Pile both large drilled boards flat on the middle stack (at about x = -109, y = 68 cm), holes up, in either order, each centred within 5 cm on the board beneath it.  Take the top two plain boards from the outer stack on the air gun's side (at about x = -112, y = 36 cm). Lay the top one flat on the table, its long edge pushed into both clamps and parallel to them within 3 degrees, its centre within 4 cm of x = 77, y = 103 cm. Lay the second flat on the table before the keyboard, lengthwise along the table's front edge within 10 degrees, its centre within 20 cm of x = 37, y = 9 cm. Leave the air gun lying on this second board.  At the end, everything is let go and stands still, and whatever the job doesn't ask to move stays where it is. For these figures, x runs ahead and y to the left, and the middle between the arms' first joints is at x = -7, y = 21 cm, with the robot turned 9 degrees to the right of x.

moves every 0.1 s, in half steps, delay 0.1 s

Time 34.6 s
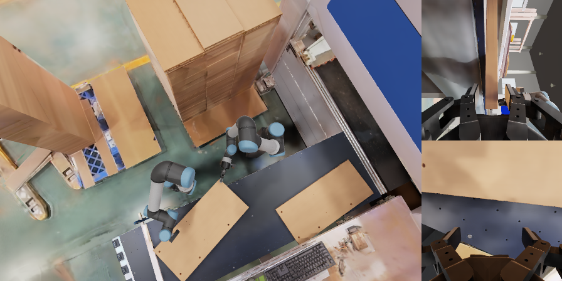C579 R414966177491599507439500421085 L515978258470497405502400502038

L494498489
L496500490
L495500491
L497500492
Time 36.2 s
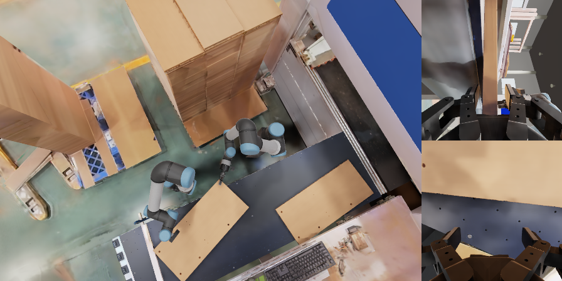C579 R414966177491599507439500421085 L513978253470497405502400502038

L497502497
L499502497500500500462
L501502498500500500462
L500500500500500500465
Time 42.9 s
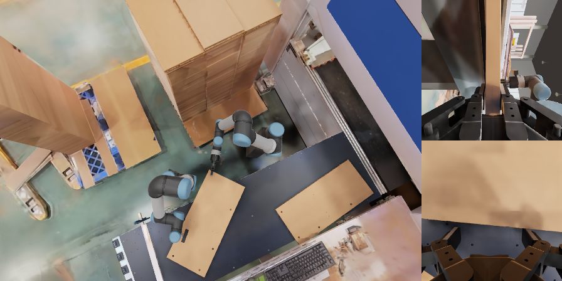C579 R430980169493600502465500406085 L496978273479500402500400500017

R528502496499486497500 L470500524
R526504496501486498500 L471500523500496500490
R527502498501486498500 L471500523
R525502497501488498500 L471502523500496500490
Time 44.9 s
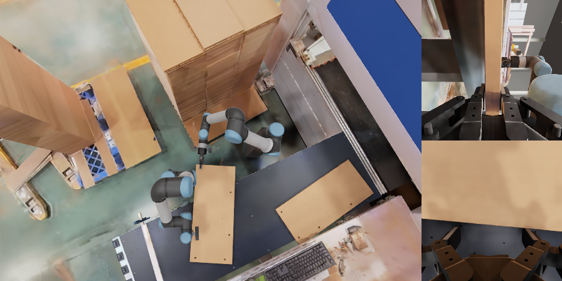C579 R454980166500600499505499400085 L474978287490500400500400500018

R536502502503486499500 L473500508
R536502502502486501500 L473500508500496500490
R536502502500486500500 L474500506
R527502503500490500500 L480500507
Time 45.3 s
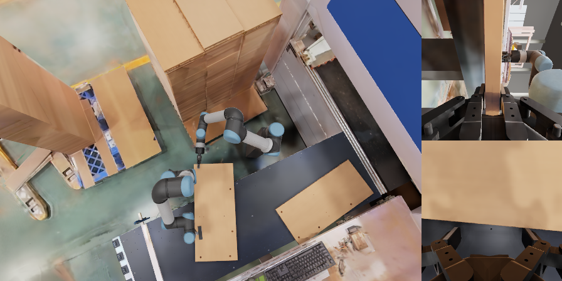C579 R460980166500600500513500401085 L469978288493500400500400500018

R527502503501490498500 L481498503500498500490
R529502503500490500500 L481498503
R535502504500488500500 L476500501500496500490
R535502504500488500500 L478500501
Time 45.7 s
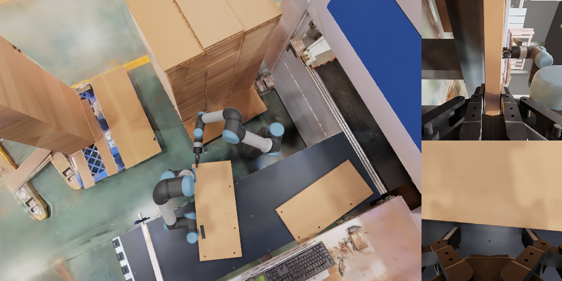C579 R465980166500600500519500402085 L466978288494500400500400500018

R535502504502488501500 L478500500500496500490
R535502504502486501500 L478500500
R526502505502490501500 L483500499500496500490
R526502505501490498500 L484500498
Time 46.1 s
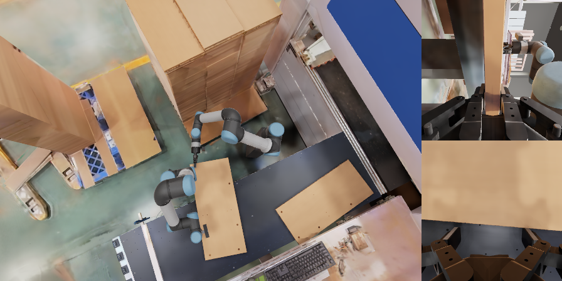C579 R471980166500600500527500404085 L462979289496500400500400500017

R528504505501490498500 L486500496498496499490
R536504507500488500500 L483500495
R536504507500488500500 L483500495500496500490
R536502507500488500500 L483500495
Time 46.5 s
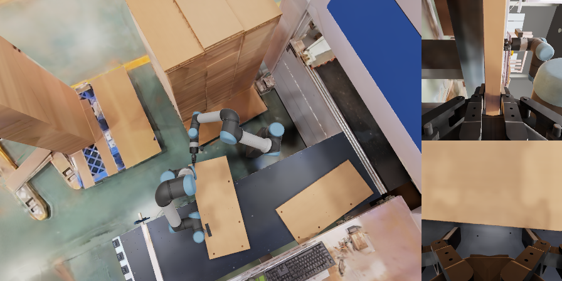C579 R476980167500600500533500405085 L459979289499500400500400500018

R534502508503488499500 L483500495500496500490
R527502507502490501500 L487500495
R527502507502492501500 L487500495
R529504508500490500500 L488500493500498500490
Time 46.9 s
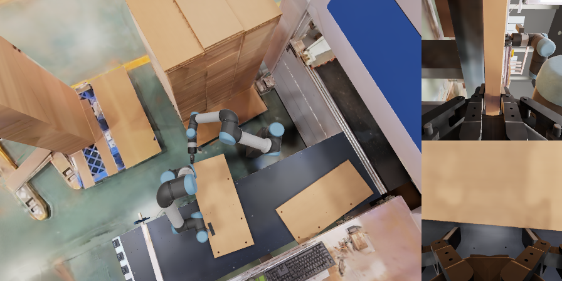C579 R481980167500600500539500408085 L457979288501500400500400500017

R533504509500488500500 L484500491
R533504509500488500500 L484500491500496500490
R536502508502490501500 L487500490
R536502508503490499500 L487500490500496500490
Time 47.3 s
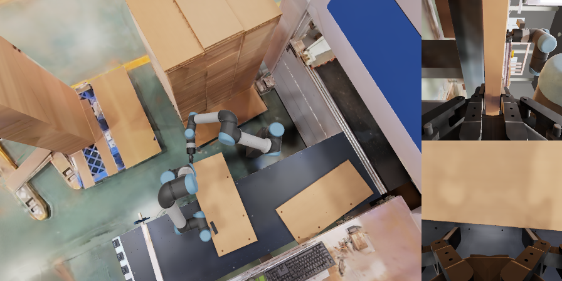C579 R486980168500600499544499410085 L455979287502500400500400500017

R527502509503490499500 L490500492
R507496503 L493500495
R490488498
R488476497
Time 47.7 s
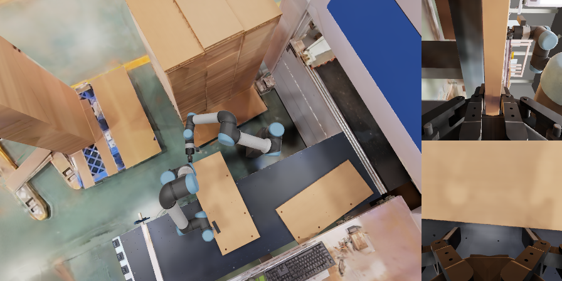C579 R490979169500600500549500413085 L453979286504500400500400500017

R494470500
R500466500
R498466499
R498466499
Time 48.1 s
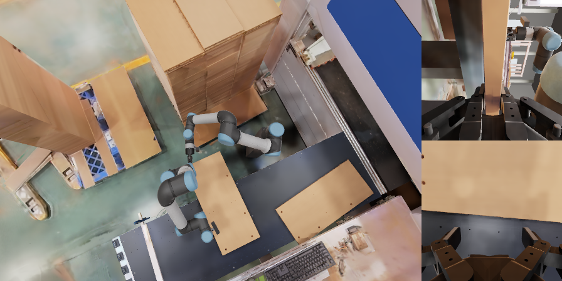C579 R489974169500600501549500413085 L453979286503500400500400500017

R498466499
R498466499
R498468499
R498472499
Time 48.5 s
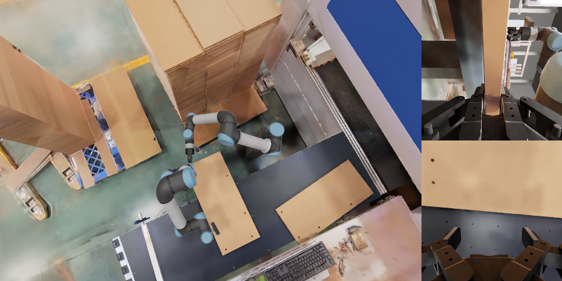C579 R488969168500600501549500413085 L453979286503500400500400500017

R498474499
R498476499
R498476499
R498480499
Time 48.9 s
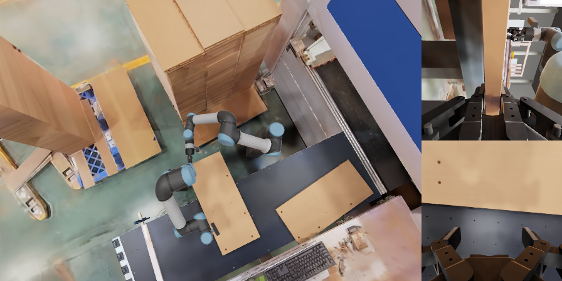C579 R488964168500600501549500413085 L453979286503500400500400500017

R498480499
R498484499
R498484499
R498486499
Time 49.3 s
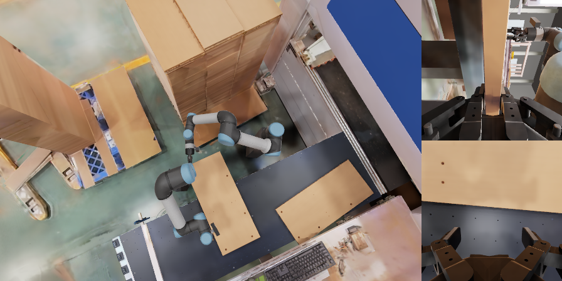C579 R488961168500600501549500413085 L453979286503500400500400500017

R498486499
R498488499
R498488499
R500490500
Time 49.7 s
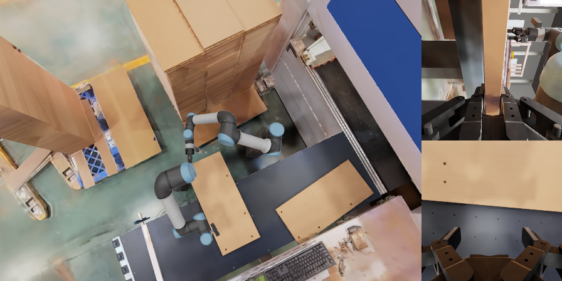C579 R488959168500600501549500413085 L453979286503500400500400500017

R500490500
R500492500
R498492499
R498492499
